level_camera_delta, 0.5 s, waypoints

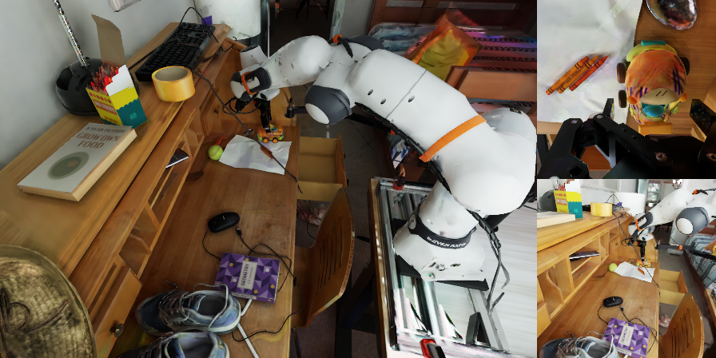R 4 686 989, 21 98 2, 5 -3 100, 89. Camera 925, 0 72 69, 100 0 0

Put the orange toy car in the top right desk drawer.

R500524507498495501500
